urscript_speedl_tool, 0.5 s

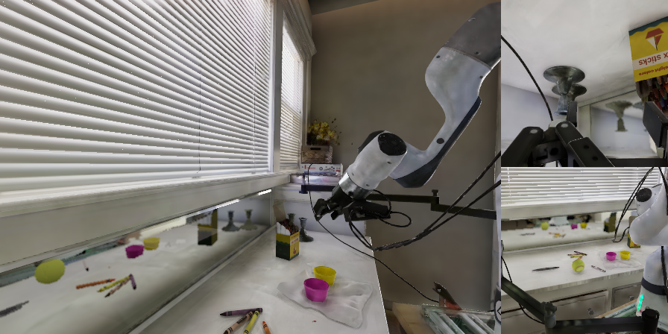R 254 178 814, -23 67 71, -95 0 -31, 61. Camera 330, 0 2 100, 100 -1 0

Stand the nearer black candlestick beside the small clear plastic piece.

speedl(in_tool([-0.049, -0.034, 0.075, 0.10, -0.03, -0.05]), a=5)
rq_move(77)
